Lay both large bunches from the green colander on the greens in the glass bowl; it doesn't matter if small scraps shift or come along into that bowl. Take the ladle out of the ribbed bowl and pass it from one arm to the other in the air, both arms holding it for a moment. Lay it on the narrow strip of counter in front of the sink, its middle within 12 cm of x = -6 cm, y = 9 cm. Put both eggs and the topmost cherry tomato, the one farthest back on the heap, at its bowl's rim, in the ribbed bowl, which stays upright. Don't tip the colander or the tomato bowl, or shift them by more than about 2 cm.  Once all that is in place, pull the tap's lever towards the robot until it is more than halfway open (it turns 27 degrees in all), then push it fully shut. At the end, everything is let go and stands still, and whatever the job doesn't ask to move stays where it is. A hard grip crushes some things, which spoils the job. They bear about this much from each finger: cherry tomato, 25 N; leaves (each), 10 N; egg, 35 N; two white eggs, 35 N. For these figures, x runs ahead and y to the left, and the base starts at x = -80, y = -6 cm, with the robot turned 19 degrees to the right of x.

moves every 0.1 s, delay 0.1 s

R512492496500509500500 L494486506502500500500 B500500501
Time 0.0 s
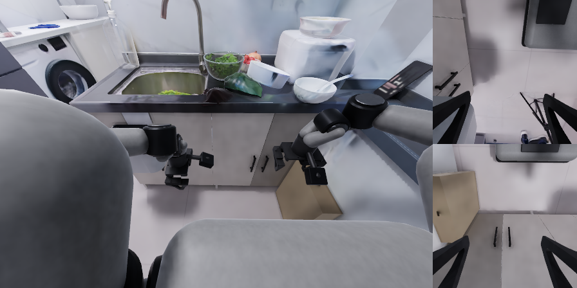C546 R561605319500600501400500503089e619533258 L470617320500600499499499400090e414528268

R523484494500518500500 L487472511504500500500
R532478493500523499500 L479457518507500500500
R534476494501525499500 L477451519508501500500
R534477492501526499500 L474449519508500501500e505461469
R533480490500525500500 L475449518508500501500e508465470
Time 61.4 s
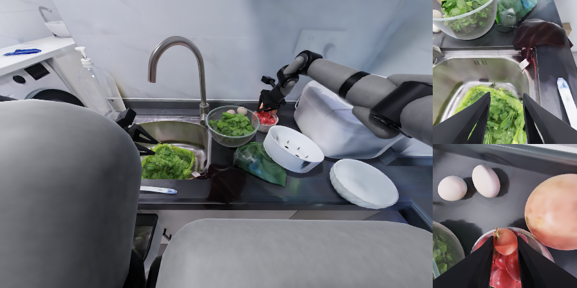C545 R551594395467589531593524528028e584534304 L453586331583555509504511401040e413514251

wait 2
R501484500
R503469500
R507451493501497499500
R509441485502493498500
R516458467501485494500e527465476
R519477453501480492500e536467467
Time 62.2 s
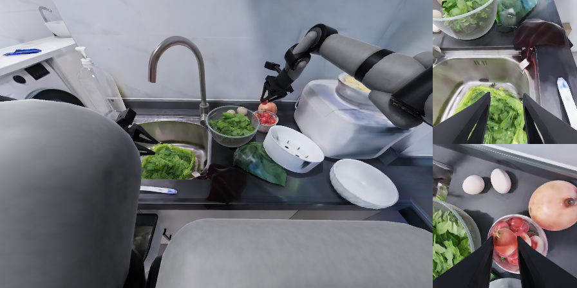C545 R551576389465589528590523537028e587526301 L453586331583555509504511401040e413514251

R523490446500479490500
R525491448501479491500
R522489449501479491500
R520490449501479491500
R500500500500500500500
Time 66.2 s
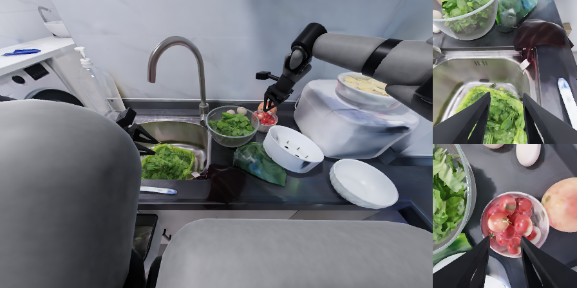C545 R553583382473596512568511572038e587520299 L453586331583555509504511401040e413514251

hold
R495506498498502499500
R489513495497503498500
R488517496498501499500
R490517497498500500500
R495514500
R494512501
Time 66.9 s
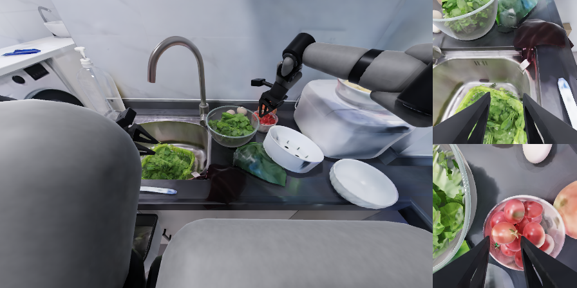C545 R549590381475596509570512570038e585524301 L453586331583555509504511401040e413514251

R497510501
R498508501
R499503501
hold
hold
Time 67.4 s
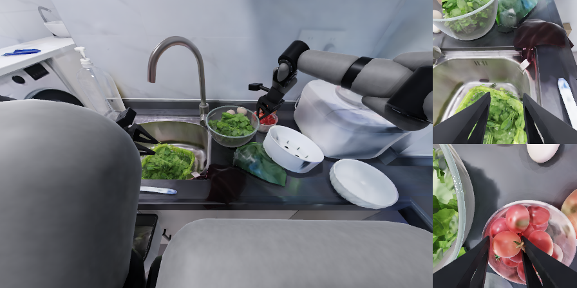C545 R548594382475596509571512570038e584526302 L453586331583555509504511401040e413514251

hold
R500500500501500500489
R500500500500500500489
R500500499500500500494
hold
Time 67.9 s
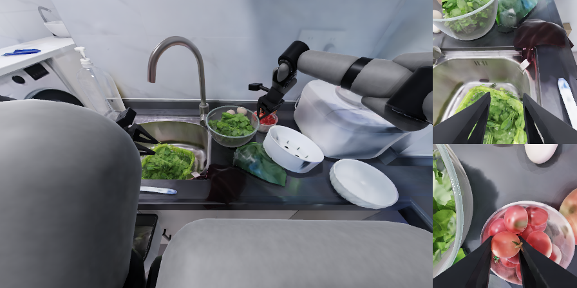C545 R548594382475596510571511570030e584526302 L453586331583555509504511401040e413514251

hold
hold
R500500500500500500507
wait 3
R501485500
R502469501
R507450493500498499500
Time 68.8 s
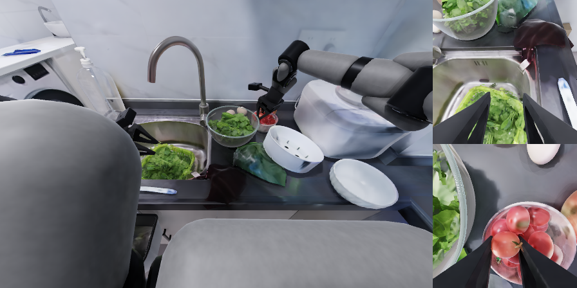C545 R547592382474596509570513570030e585525301 L453586331583555509504511401040e413514251

R512440486501496497500
R521456466501491496500
R523473451501487495500
R527486442499486495500
R529486443499487494500
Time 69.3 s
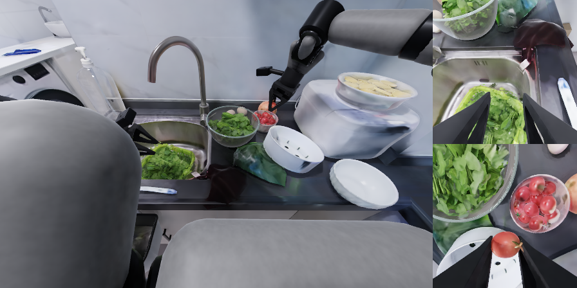C545 R553574365478598505558509581030e593510288 L453586331583555509504511401040e413514251

R528483445500487495500
R528484446501487495500
R534490447500490495500
R537493449500492495500
R542497453500495495500
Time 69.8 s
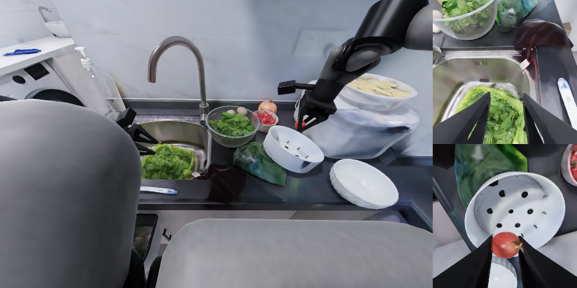C545 R566571335487599497538508592030e605500262 L453586331583555509504511401040e413514251

R545500455500498496500
R549505459500501497500
R550508462500503497500
R549510463499503497500
R548511463499503497500
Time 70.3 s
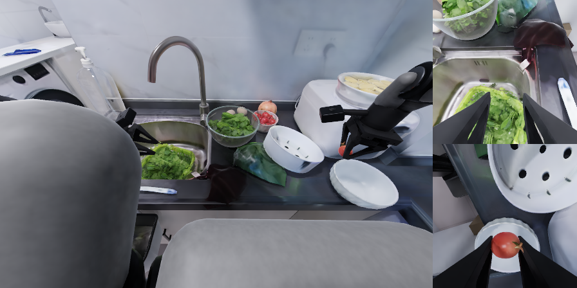C545 R589576313493600495537507593030e609501234 L453586331583555509504511401040e413514251

R542518470500504497500
R535525475499504497500
R525531485499502497500
R518535491499502498500
R512536496499502498500
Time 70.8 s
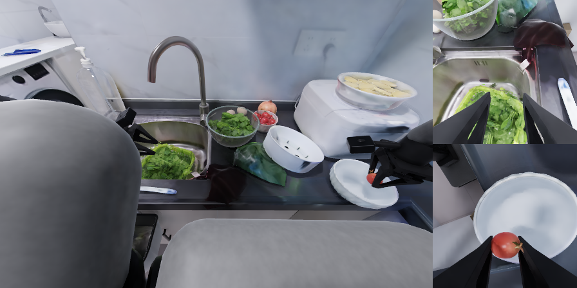C545 R605589300497600494541507591030e608505221 L453586331583555509504511401040e413514251

R508535498499502498500
R504532499498501498500
R504530499
R503517499
R502505498
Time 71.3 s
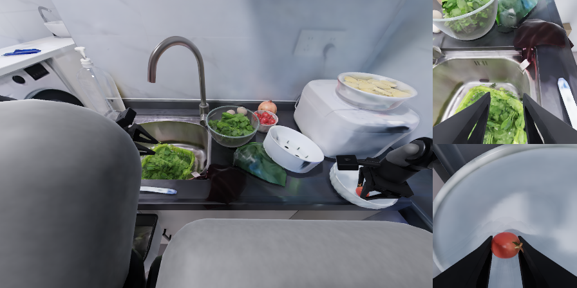C545 R608605300500600492543507590030e610505229 L453586331583555509504511401040e413514251

R502499501
R502498501
R502498501
R502498501
R502498501
R502498501
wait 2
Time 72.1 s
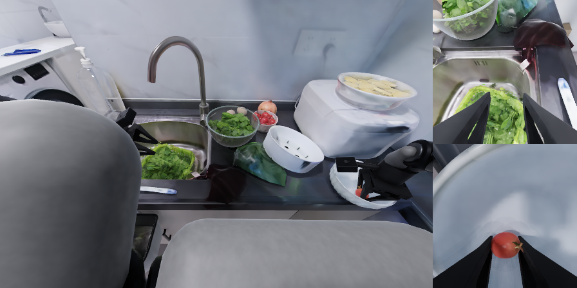C545 R609605300500600492544507590030e610505230 L453586331583555509504511401040e413514251

hold
R500500500500500500514
R500500500500501500509
hold
hold
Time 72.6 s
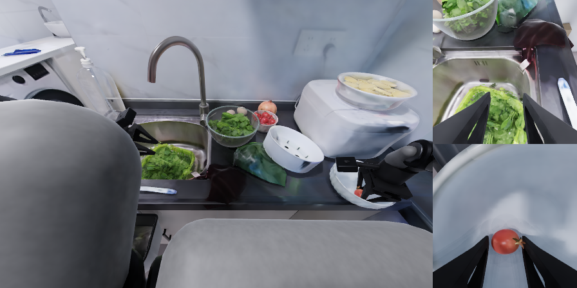C545 R609605300500600492544507590040e610505230 L453586331583555509504511401040e413514251

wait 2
R500482501501499500500
R499465502502498501500
R496445507505498502500
R493435511506497503500
R476442524507496502522
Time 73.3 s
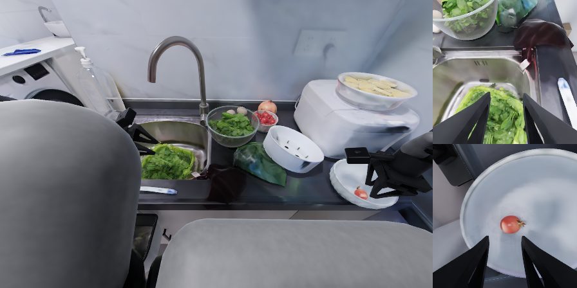C545 R607592300497600493542507590040e609505224 L453586331583555509504511401040e413514251

R461457530506497502522
R446474534504496504512
R445479538505495503500
R445483541505496502500
R445487540503496502500
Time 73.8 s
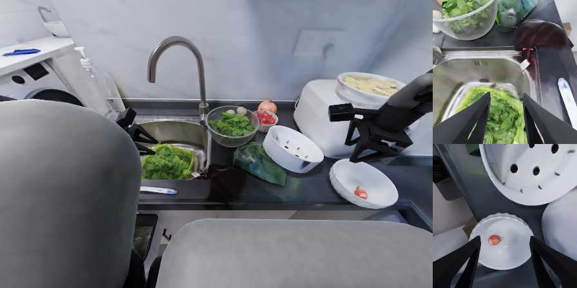C545 R587573317493600505538498593061e608501232 L453586331583555509504511401040e413514251

R449491545504498503500
R455493550505500503500
R461498553505501504500
R463500557505502505500e491515560
R470503560505504505500e490522559
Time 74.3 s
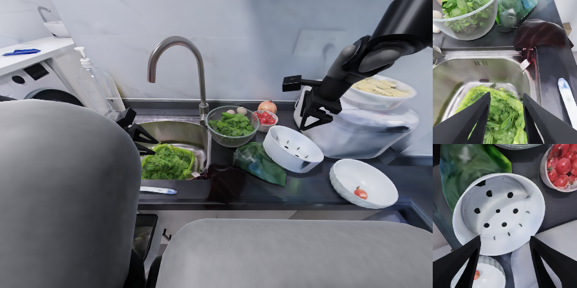C545 R564568344487598515538491592061e605499261 L453586331583555509504511401040e413514251

R473508560504505505500
R475510560504506505500
R473507562505506505500
R472504563507505505500
R473505562507505505500
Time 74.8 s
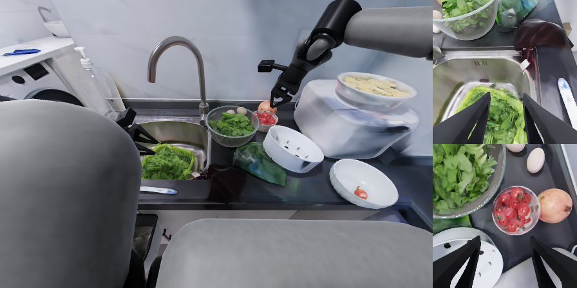C545 R553569377481594527549485586061e596511287 L453586331583555509504511401040e413514251

R472512560506505505500
R470516560506505505500
R469531546505504505500
R469543533503503505500
R477544518498502503500
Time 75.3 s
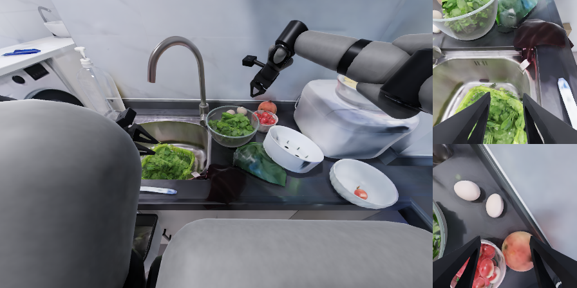C545 R542578406477589540559480578061e577523304 L453586331583555509504511401040e413514251

R483536509496501502500e474521511
R485525504496499502500e478514508
R486522501495499501500
R491514500496499501500
R493504499
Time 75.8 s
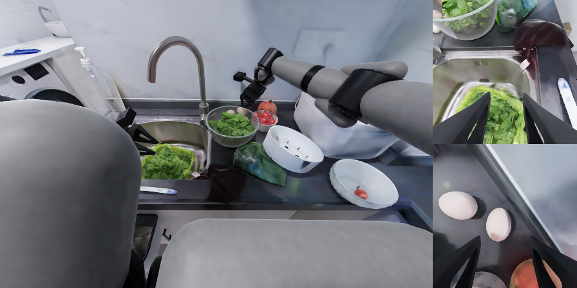C545 R536594410477591536561485578061e565531310 L453586331583555509504511401040e413514251

R497498500
R499497500
R499497500
R499498500
R499498500
hold
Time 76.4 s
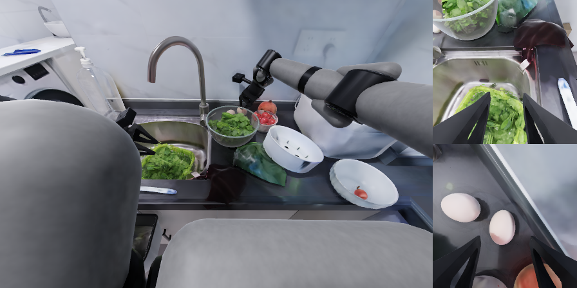C545 R535594410476591535561486578061e563532310 L453586331583555509504511401040e413514251

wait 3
R495506503
R491514506
R491522502
R493525498
R500521499
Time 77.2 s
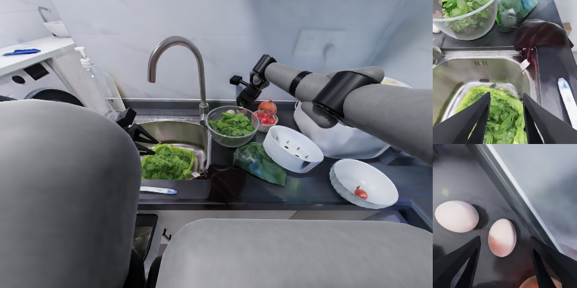C545 R533599412475590535560486579061e559533311 L453586331583555509504511401040e413514251

R503517500
R502513500
R501510499
R501506499500501500477
R501503500500501499477
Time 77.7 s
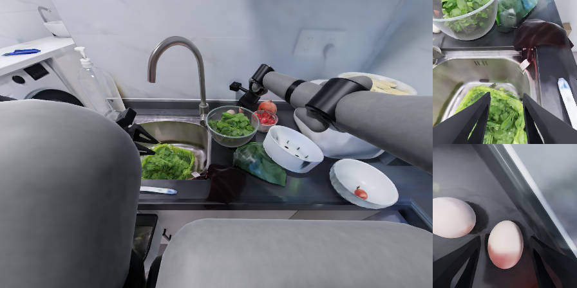C545 R533605412475590534560487579055e557536312 L453586331583555509504511401040e413514251

R502502500500501499488
hold
R501502499
R502501500
R502501500500500500507
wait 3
R504488497
R508477494
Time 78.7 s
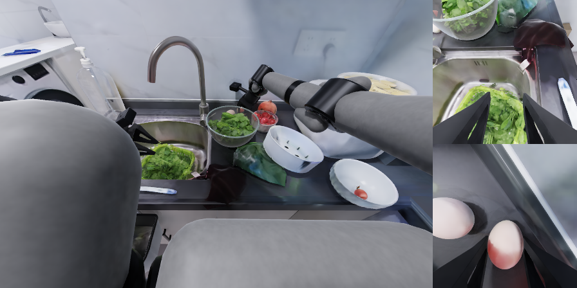C545 R533605412475590534560487579041e558536311 L453586331583555509504511401040e413514251

R515467495
R518460498502501498500
R518456495505501498500
R518453492508500499500
R523452481506498498500
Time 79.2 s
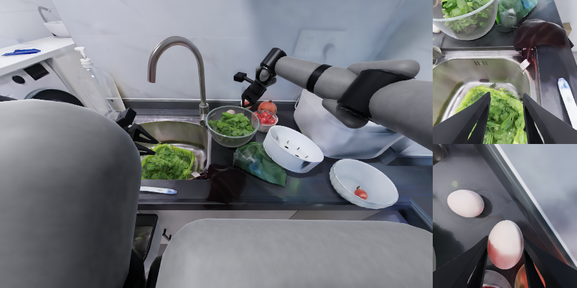C545 R536590408474589537560485579041e571529308 L453586331583555509504511401040e413514251

R528453470503497496500
R527457457500494494500
R527461449498491493500
R527472441495490493500e539470460
R529480439495491493500e536473457
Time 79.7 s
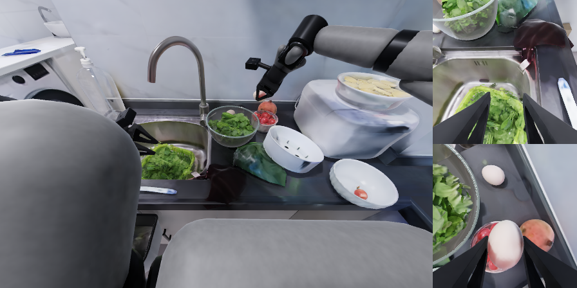C545 R545571387475591534548481586041e591516293 L453586331583555509504511401040e413514251

R529490437495490493500
R530493437495490493500
R528491438495490494500
R528491438496491494500
R534494441497491494500
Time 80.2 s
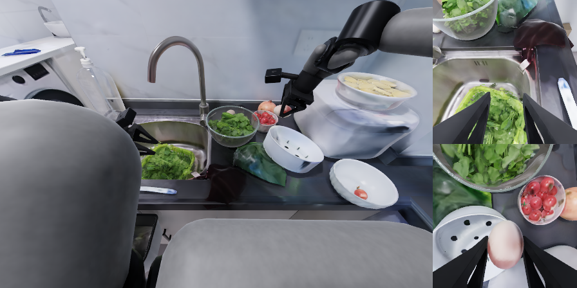C545 R557569354481596520529486595041e605505269 L453586331583555509504511401040e413514251

R538496442496490494500
R546499448496491494500
R550501452497492494500
R556505459498493495500
R558507464498493496500
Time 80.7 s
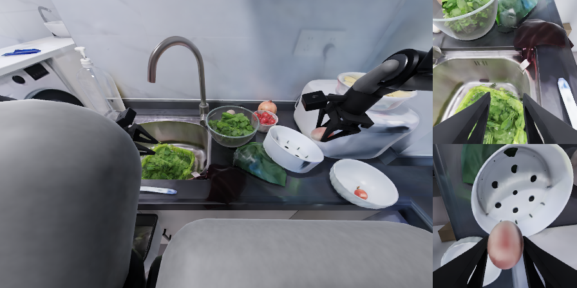C545 R578571327488599510509491599041e610501239 L453586331583555509504511401040e413514251

R561509467498494495500
R563510469498495495500
R555518473497495496500
R546527476496494496500
R530535483496494497500
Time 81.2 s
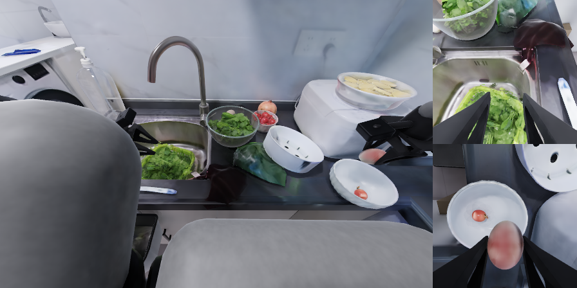C545 R606578312495600506496494600041e608503221 L453586331583555509504511401040e413514251

R518537492498495497500
R509537497498495497500
R503536499498495498500
R502533500498495498500
R503531500498496498500
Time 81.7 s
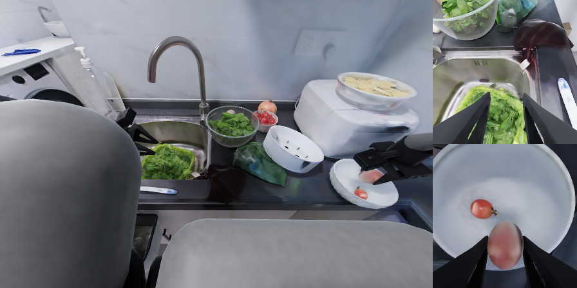C545 R614596309499600502488498599041e610504227 L453586331583555509504511401040e413514251

R501518500
R499506499
hold
R500498501
hold
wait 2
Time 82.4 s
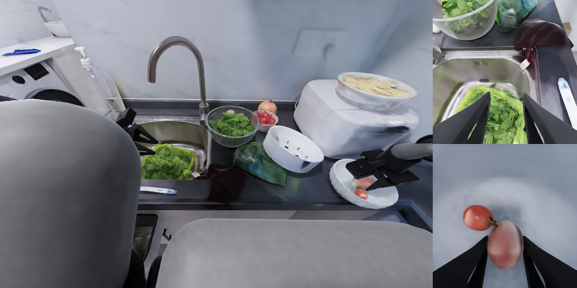C545 R614603309500600500485500599041e611505232 L453586331583555509504511401040e413514251

hold
hold
hold
hold
R500500500500500500514
R500500500500500500511
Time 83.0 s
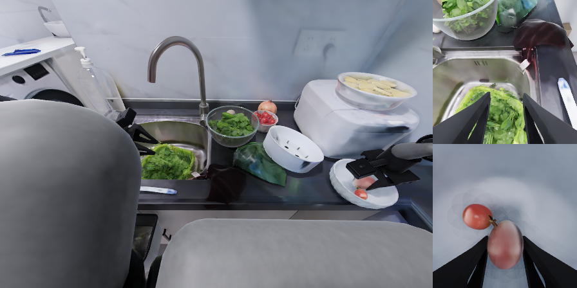C545 R614603309500600500485500599043e611505231 L453586331583555509504511401040e413514251

R500499500500500500506
hold
hold
hold
R499484499501501501500
R498468499501503502500
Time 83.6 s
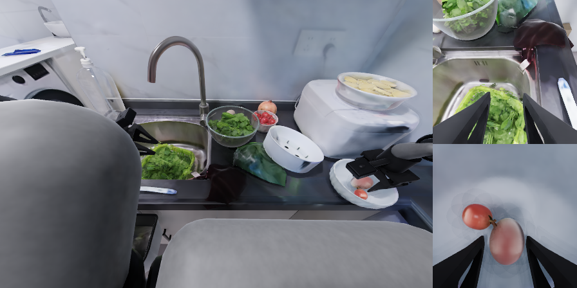C545 R614602309500600501485499599052e611505230 L453586331583555509504511401040e413514251

R493449501501506504500
R488438505502507505500
R470446515504507505511
R456462520503507505511
R444476524501505505506
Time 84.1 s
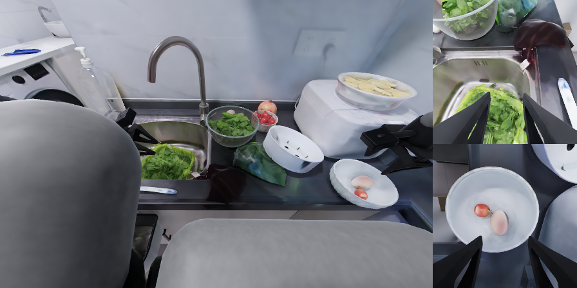C545 R606580312493600504497495600059e609503223 L453586331583555509504511401040e413514251

R441480527501505504500
R440482530502504505500
R441483532503503505500
R446486538504500506500
R447489542504497507500
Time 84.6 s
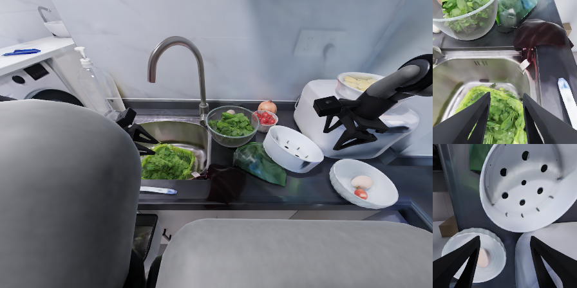C545 R578571327485598509506492599062e610502238 L453586331583555509504511401040e413514251

R455495548505494508500
R460500551505492509500
R466503555506489510500e499521552
R468504557507487510500e498527551
R473509557507487509500
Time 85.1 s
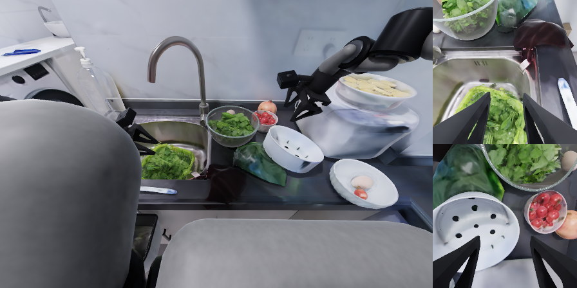C545 R557567355469593518494479598062e609506264 L453586331583555509504511401040e413514251

R473509558507486510500
R471508558507486510500
R470506557507486510500
R467513553506485510500
R465520551506485510500
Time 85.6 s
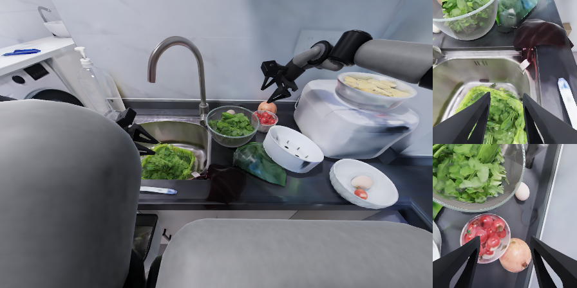C545 R546569386450584523476461589062e601522288 L453586331583555509504511401040e413514251

R461533539505486510500
R458543528504486509500
R463544515499490506500
R469539507495495504500e455523519
R474529503495497503500e464517513
